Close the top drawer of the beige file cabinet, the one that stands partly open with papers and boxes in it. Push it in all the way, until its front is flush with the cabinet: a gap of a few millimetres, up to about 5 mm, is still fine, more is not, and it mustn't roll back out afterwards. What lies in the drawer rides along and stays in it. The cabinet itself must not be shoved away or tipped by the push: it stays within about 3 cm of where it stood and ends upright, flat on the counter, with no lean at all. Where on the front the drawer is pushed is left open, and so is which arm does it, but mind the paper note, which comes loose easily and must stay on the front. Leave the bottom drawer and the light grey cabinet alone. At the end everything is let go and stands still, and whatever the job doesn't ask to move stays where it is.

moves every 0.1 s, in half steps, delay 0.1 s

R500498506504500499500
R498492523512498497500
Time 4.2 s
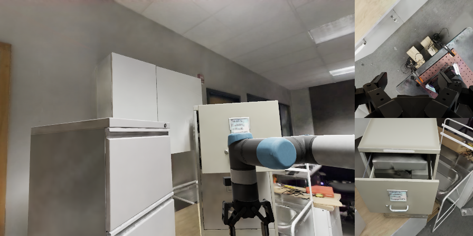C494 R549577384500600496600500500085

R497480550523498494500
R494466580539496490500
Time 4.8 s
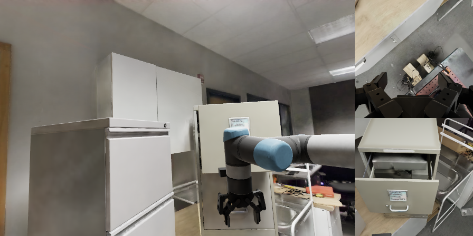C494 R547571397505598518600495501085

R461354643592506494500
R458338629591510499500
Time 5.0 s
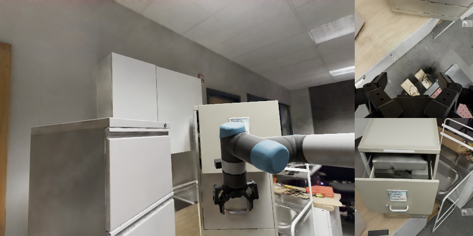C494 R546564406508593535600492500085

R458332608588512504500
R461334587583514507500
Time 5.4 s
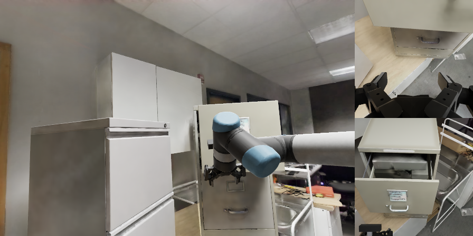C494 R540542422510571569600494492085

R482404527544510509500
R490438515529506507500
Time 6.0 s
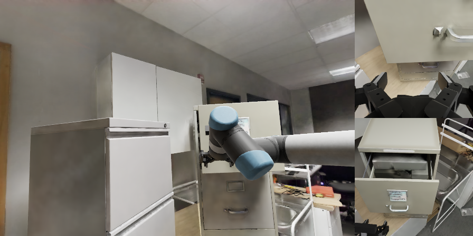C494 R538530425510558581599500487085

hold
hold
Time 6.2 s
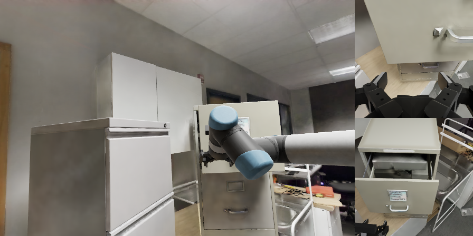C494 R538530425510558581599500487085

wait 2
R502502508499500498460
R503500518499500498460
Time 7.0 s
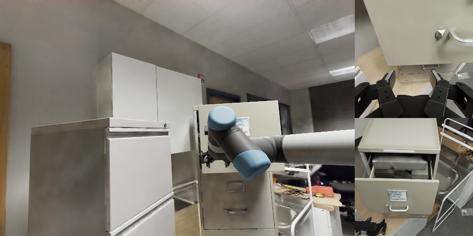C494 R538530428510558581599500487046

R504500538500500500460
R506498538500500500460
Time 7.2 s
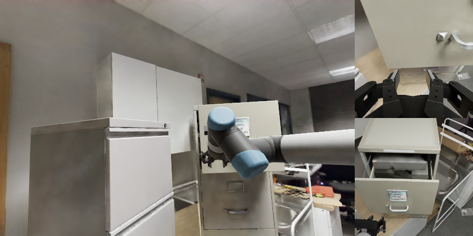C494 R538530430510558581599500487040

R505498534500500500465
R504498532500500500478
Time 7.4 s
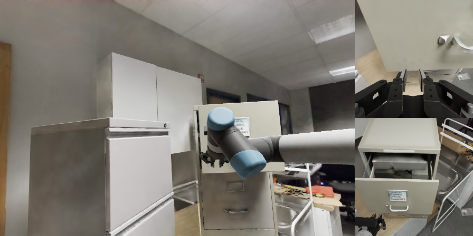C494 R538530432510558581599500487015

R503498528500500500491
R505500526500500500495
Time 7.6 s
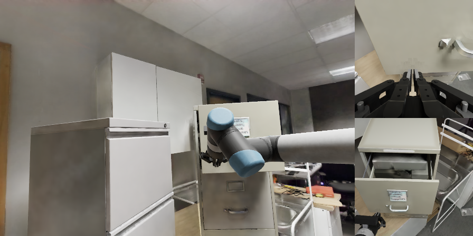C494 R538530434510558581599500487003

R504500524
R504500524
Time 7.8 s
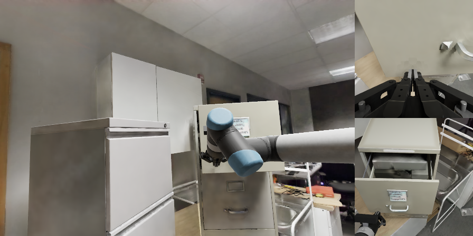C494 R538530435510558581599500487001

R504500524
R504498524
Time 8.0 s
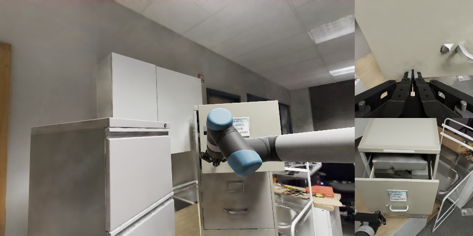C494 R539530437510558581599500487001

R504498524
R505498526
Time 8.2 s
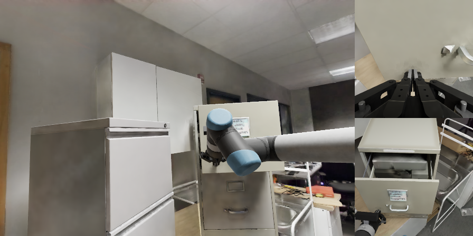C494 R539530438510558581599500488001

R504498532
R504498538
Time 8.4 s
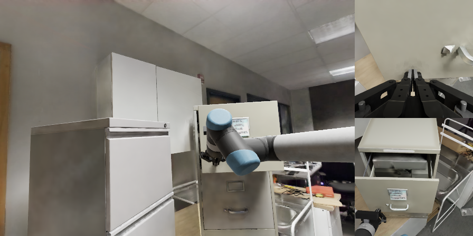C494 R539530439510558581599500488001

R505498544
R505498548
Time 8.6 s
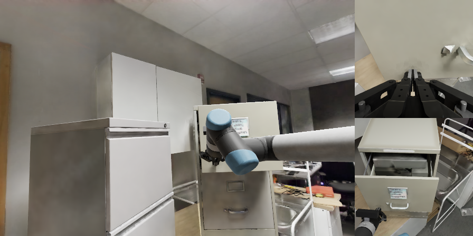C494 R539530441510558581599500487001

R505498550
R505498550
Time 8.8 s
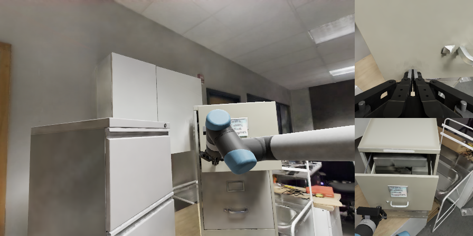C494 R539530444511558581599500487001

R505498550
R506498552
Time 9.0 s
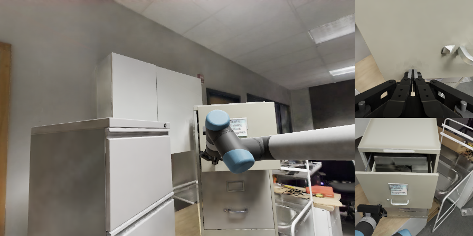C494 R539530447511558581599500487001

R506498552
R506498552
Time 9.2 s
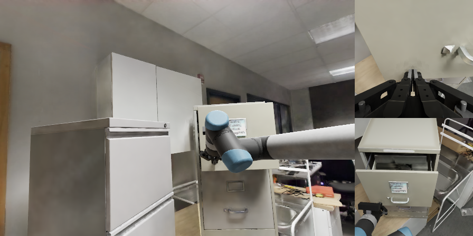C494 R540530450511558581599500487001

R506498552
R506498552
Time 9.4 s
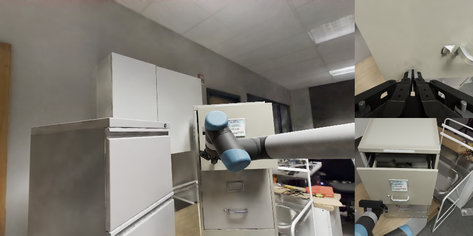C494 R540530452511558581599500487001

R506498552
R505498550
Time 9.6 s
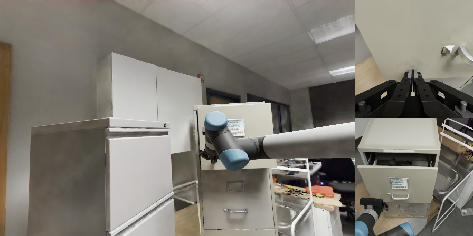C494 R540530455511558581599500487001

R506498552
R506498552
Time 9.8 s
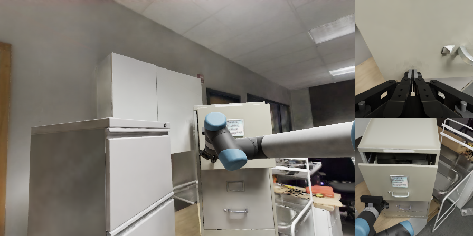C494 R540530458511558581599500487001

R504498553
R504498553
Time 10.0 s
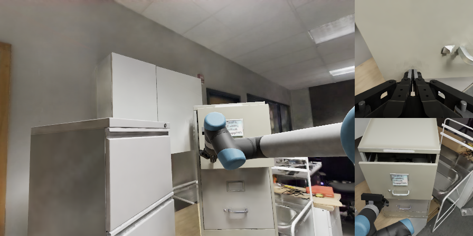C494 R540530462511558581599500487001

R505498550
R504498547
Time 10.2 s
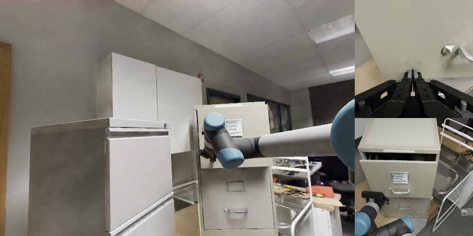C494 R541530464511558581599499487001

R504498545
R504498540
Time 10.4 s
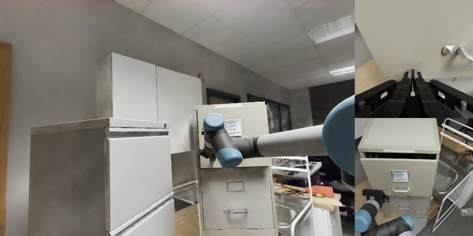C494 R541530467511558581599499487001

R503498536
R502498532
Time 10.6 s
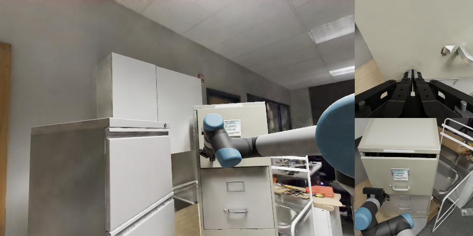C494 R541530469511558581599499487001

R504498530
R503498528
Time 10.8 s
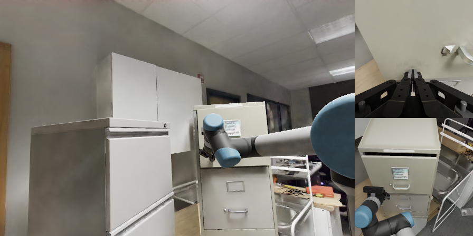C494 R541530471511558581599499487001

R503498526
R502498524
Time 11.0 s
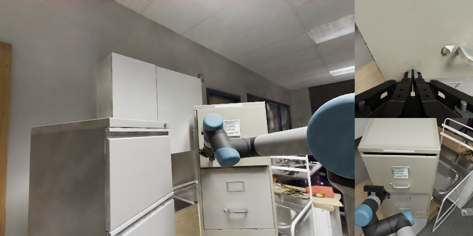C494 R541530473511558581599500487001

R502498522
R501498520
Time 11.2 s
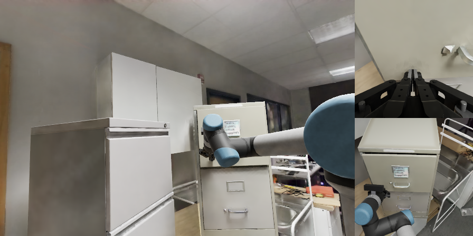C494 R541530474511558581599500487001

R503498518
R502498516
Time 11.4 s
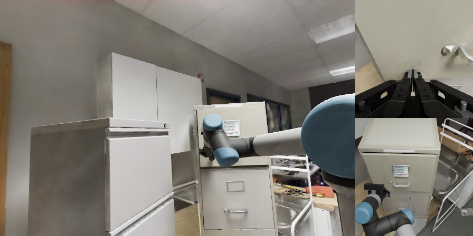C494 R541530475511558581599500487001

R502498514
R502498514
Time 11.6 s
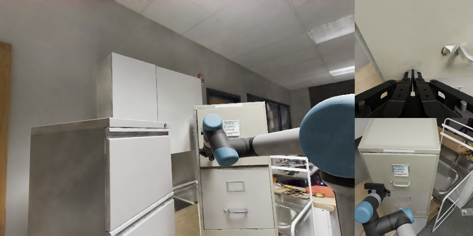C494 R541530476511558581599500487001

R501498512
R501498512
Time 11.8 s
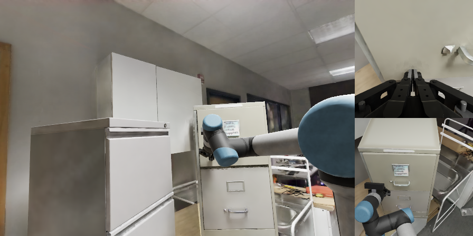C494 R541530476511558581599500487001

R501498512
R501498512
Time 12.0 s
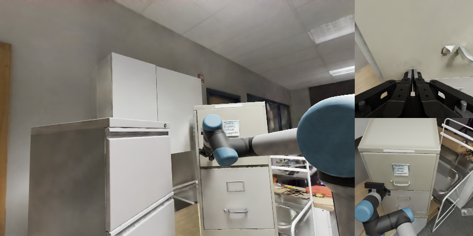C494 R541530477511558581599500487001

R501498512
R501498512
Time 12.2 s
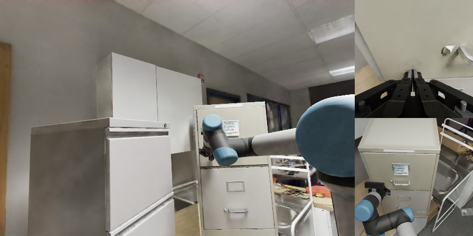C494 R541530477511558581599499487001

R501498512
R503498512
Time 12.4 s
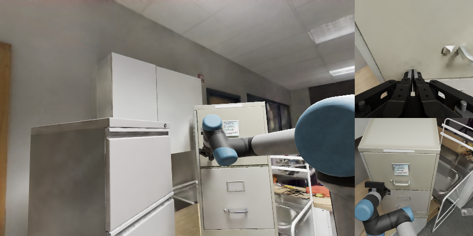C494 R541530478511558581599499487001

R503498512
R503498510
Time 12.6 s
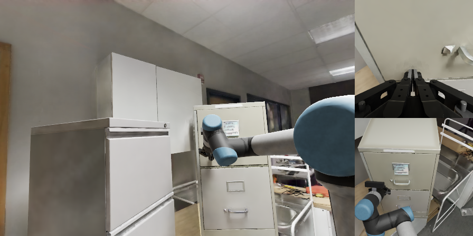C494 R541530479511558581599500487001

R502498508
R502498506
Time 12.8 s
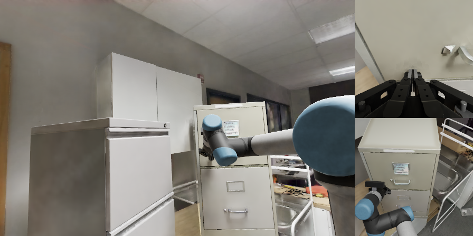C494 R541530479511558581599500487001

R502498506
R501498504
R501498504
R501498504
R501498504
R501498504
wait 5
R502496491502500501540
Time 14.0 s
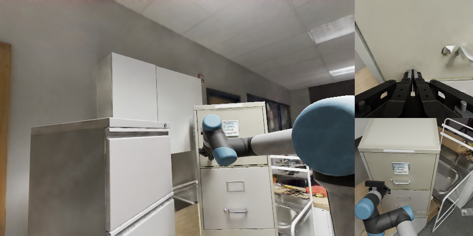C494 R541530479511558581599500487001

R501494479502500501540
R500494467502500501540
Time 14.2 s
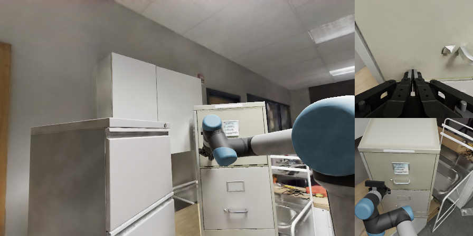C494 R541530479511558581599500487001

R499492459500500500540
R499494465500500500540
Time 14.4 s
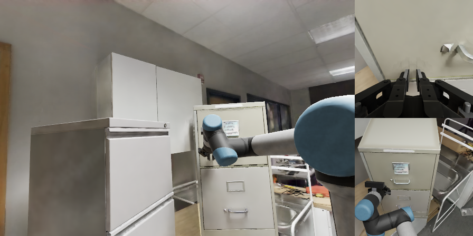C494 R541530477510558581599500487027

R500490467500500500540
R500488469500500500540
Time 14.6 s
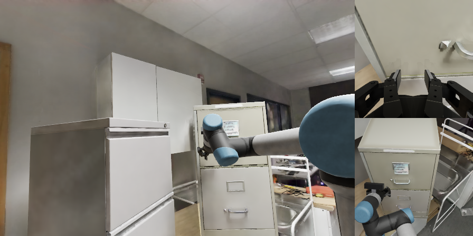C494 R541530475510558581599500487041

R500486469500500500540
R500486469500500500534
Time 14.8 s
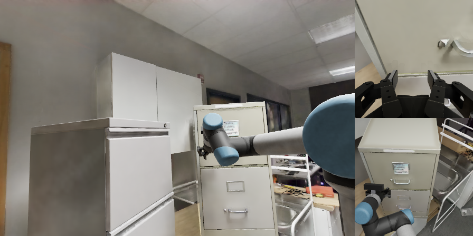C494 R541529474510558581599500487058

R501486471500500500521
R501488473500500500507
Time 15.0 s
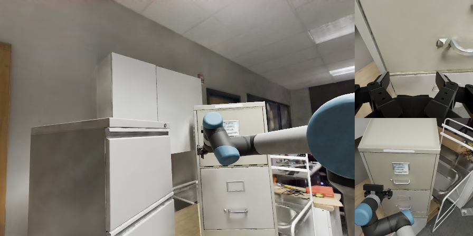C494 R541528472510558581599500487079

R502490477
R502484475
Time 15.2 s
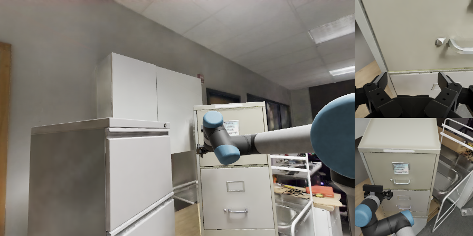C494 R541527471510558581599500487085

R501478471
R500472467
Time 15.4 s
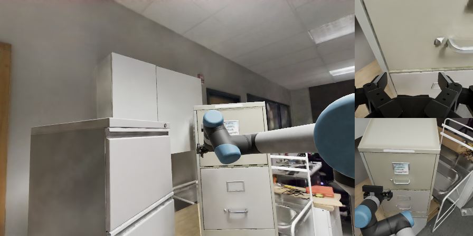C494 R541527470510558581599500487085

R500468467
R501474473
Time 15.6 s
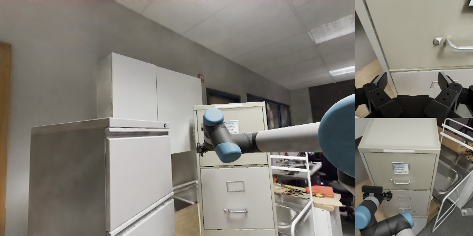C494 R541525468510558581599500487085

R501480481
R501486487
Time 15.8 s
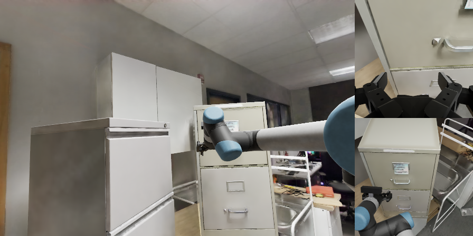C494 R541524466510558581599500487085

R502490493
R501492496
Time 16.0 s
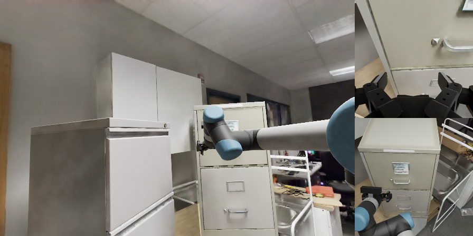C494 R540523465511558581599500487085

R501494496
R501494498
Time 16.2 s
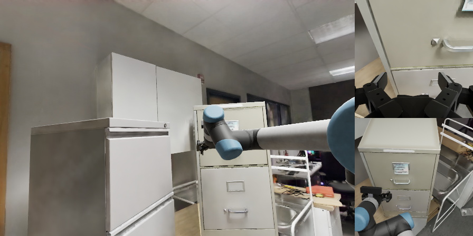C494 R541523465510558581599500487085

R501496498
hold
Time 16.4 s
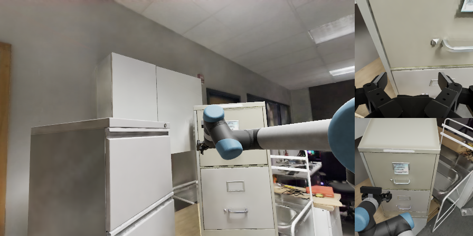C494 R541523465510558581599500487085

hold
hold
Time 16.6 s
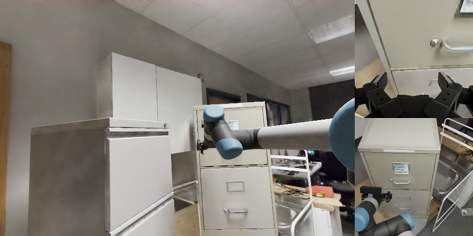C494 R541522465510558581599500487085

hold
hold
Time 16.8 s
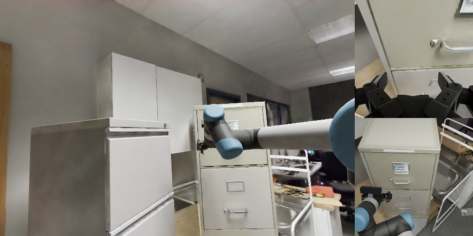C494 R541522465510558581599500487085

hold
hold
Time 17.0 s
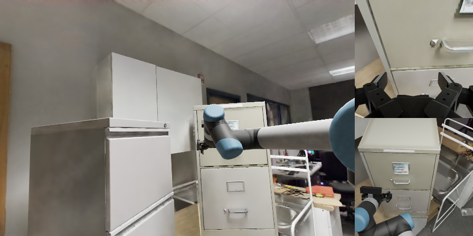C494 R541522465510558581599500487085

hold
hold
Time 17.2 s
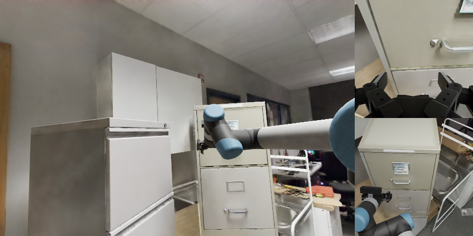C494 R541522465510558581599500487085

hold
hold
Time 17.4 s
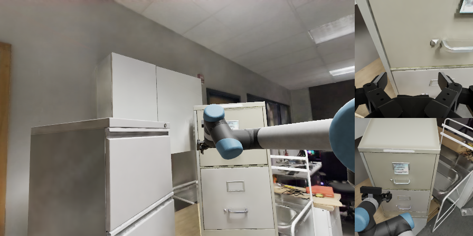C494 R541522465510558581599500487085

hold
hold
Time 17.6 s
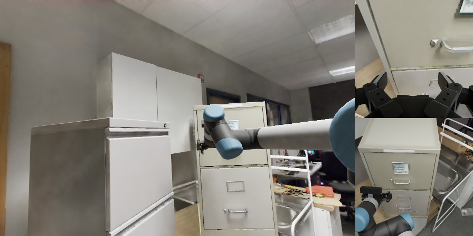C494 R541522465510558581599500487085

hold
hold
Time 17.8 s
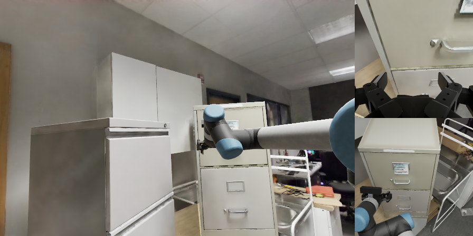C494 R541522465510558581599500487085

done
